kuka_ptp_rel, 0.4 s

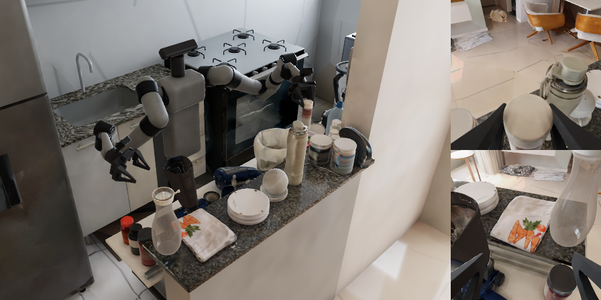R joints 28 31 93 -144 39 65 -78, 307 -416 333, 88 34 -34, 35 -94 -1, 78. L joints -16 52 35 -134 79 70 -9, 496 246 445, 81 -47 -34, -50 -87 2, 39. Camera 1431 -1022 1284, -62 55 -56, 67 75 0

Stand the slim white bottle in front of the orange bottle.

R: PTP_REL {A1 -4.20, A2 5.65, A3 -2.12, A4 -0.56, A5 5.62, A6 4.58, A7 2.21}
R: GRIP(66.5)
L: PTP_REL {A1 -1.28, A2 2.41, A3 -3.56, A4 -2.31, A5 1.35, A6 -3.35, A7 -6.05}
L: GRIP(0.0)
